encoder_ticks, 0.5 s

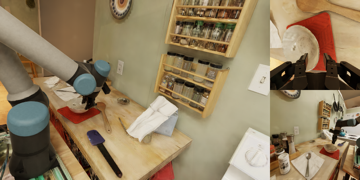R joints -196 -109 146 -118 -64 -18, 296 167 89, 0 46 -89, 0 -89 -46, 35. Camera -90 -532 534, 69 62 -38, 71 -68 17
-182,803,3713,700,1319,1845,35

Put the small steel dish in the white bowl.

-141,907,3583,628,1311,2071,29
